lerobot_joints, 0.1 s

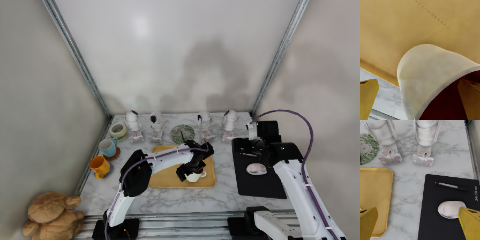R joints 2 59 66 -56 1 -1, 282 -301 258, 65 0 -76, 1 -100 1, 93. L joints -58 124 102 -68 -7 -91, 233 -43 70, 9 5 -99, 55 -83 1, 92. Camera -116 -2 841, 69 1 -72, -1 -100 -2
{"right_j1.pos": 2.3, "right_j2.pos": 59.1, "right_j3.pos": 66.3, "right_j4.pos": -55.9, "right_j5.pos": 0.8, "right_j6.pos": -0.6, "right_grip.pos": 100, "left_j1.pos": -57.7, "left_j2.pos": 123.9, "left_j3.pos": 102.4, "left_j4.pos": -68.0, "left_j5.pos": -6.7, "left_j6.pos": -91.4, "left_grip.pos": 99}

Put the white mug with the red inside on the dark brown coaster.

{"right_j1.pos": 2.3, "right_j2.pos": 59.1, "right_j3.pos": 66.3, "right_j4.pos": -55.9, "right_j5.pos": 0.8, "right_j6.pos": -0.6, "right_grip.pos": 100, "left_j1.pos": -57.7, "left_j2.pos": 124.4, "left_j3.pos": 103.1, "left_j4.pos": -68.7, "left_j5.pos": -6.5, "left_j6.pos": -91.5, "left_grip.pos": 54}
